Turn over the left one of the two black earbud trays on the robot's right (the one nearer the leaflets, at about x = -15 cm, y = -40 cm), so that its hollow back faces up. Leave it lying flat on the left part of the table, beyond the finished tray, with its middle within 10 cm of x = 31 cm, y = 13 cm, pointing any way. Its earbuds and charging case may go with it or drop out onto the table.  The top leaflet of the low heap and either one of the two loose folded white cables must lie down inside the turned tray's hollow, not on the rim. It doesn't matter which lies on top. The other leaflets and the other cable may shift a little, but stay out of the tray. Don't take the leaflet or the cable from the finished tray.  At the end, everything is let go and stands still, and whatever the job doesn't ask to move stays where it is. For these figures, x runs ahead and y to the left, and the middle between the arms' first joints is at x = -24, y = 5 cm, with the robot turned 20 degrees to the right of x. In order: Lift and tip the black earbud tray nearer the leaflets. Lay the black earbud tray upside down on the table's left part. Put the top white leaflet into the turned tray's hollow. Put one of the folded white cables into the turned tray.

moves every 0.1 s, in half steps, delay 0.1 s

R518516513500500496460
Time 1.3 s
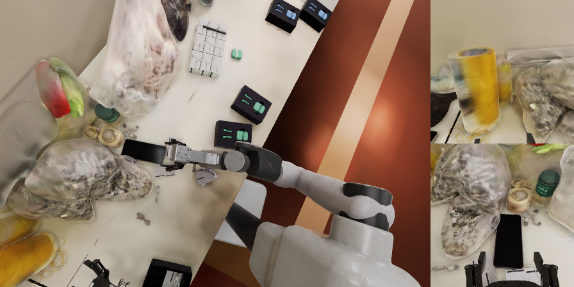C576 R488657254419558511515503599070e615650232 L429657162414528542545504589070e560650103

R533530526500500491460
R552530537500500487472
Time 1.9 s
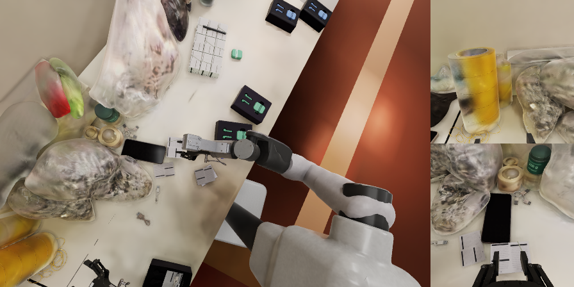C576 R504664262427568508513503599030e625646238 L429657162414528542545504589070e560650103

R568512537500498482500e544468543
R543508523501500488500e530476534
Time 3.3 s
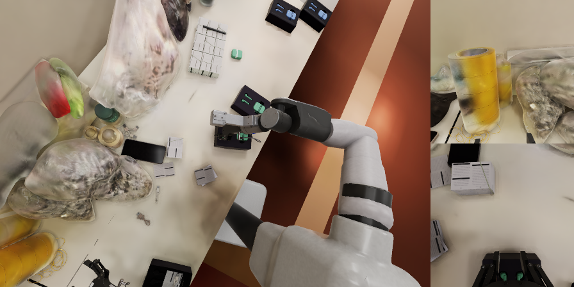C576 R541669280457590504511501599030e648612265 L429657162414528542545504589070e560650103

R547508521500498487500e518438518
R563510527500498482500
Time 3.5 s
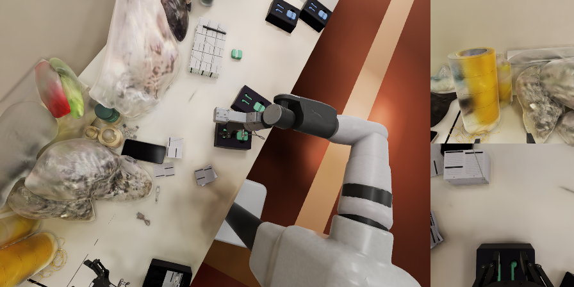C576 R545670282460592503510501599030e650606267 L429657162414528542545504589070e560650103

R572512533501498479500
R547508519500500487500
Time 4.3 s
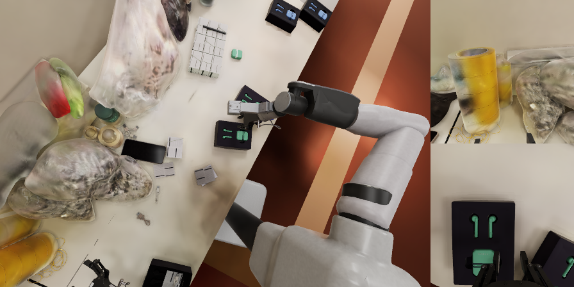C576 R565673291477597501508500600030e655589268 L429657162414528542545504589070e560650103

R531512509
R523508506500500496500e508506489
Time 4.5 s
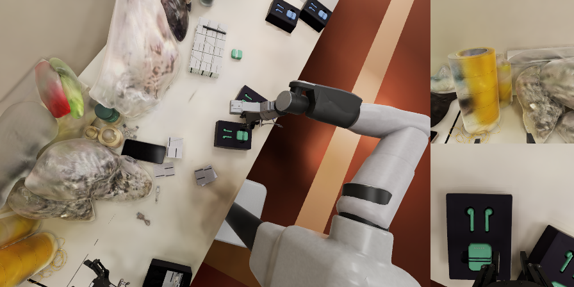C576 R568674291479598502508500600030e656589267 L429657162414528542545504589070e560650103

R521506507e506510490
R513506504
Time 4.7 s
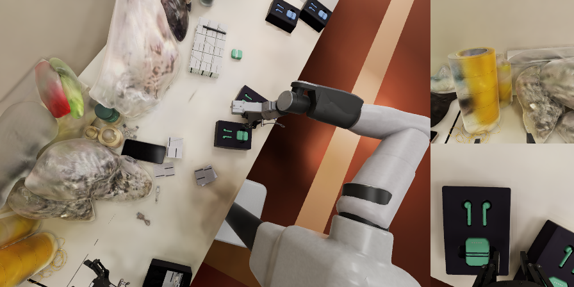C576 R571675292481598502508500600030e656589266 L429657162414528542545504589070e560650103

R513506504499500498500
R515506504
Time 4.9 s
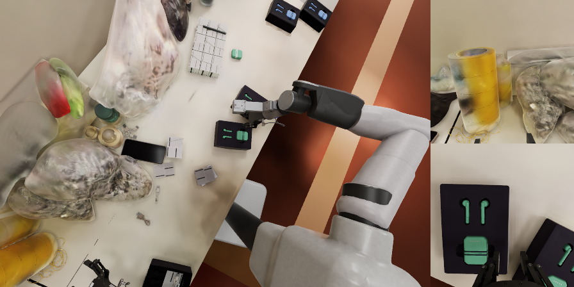C576 R572675292481598501508500600030e657589266 L429657162414528542545504589070e560650103

R514506506500500496500
R512504505e502512495
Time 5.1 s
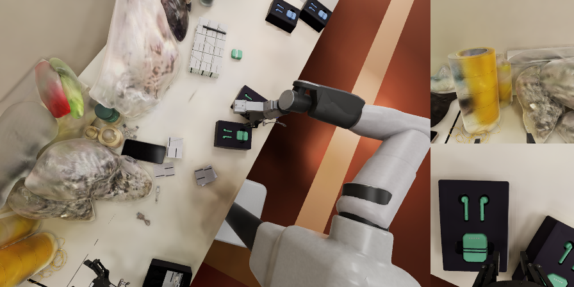C576 R573676293482598501508500600030e657589266 L429657162414528542545504589070e560650103

R506502504e502514495
hold
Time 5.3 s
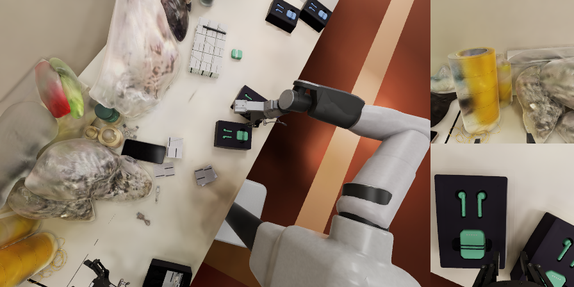C576 R574676293483599502508500600030e657589266 L429657162414528542545504589070e560650103

hold
hold
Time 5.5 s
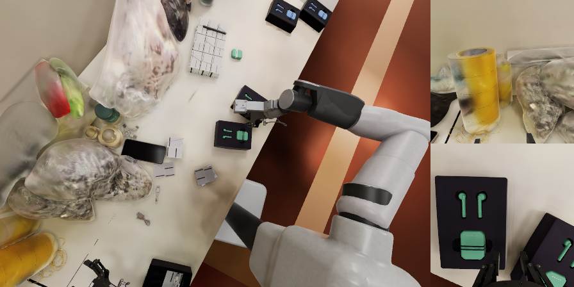C576 R574676293483599502508500600030e657590266 L429657162414528542545504589070e560650103

hold
R500514491499502489500
R500526482497502481500
R490516485498498487500
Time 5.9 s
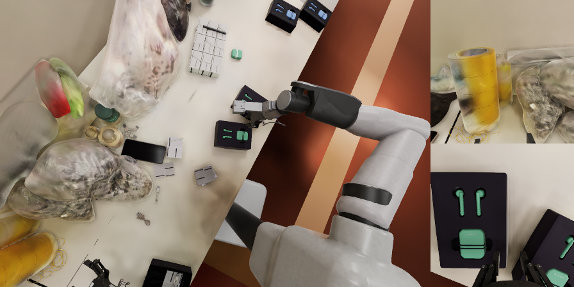C576 R575679292490600501509500600030e655591268 L429657162414528542545504589070e560650103

R491516491499498489500
R497520490499500485500
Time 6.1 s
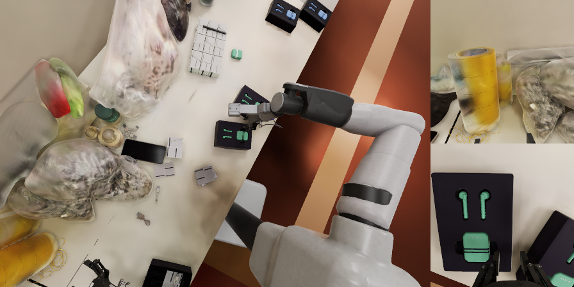C576 R573680291493600500510501600030e651590272 L429657162414528542545504589070e560650103

R502522490499498485500
R503514496502498490500
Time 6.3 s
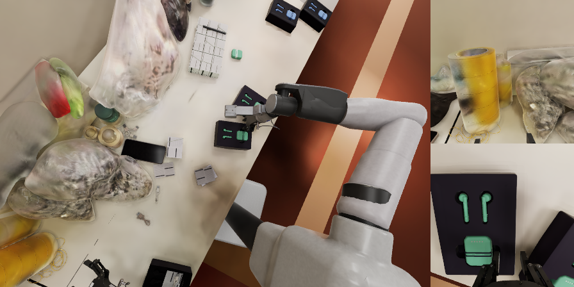C576 R573682290498600500510500600030e647587276 L429657162414528542545504589070e560650103

R504512498
R502514499
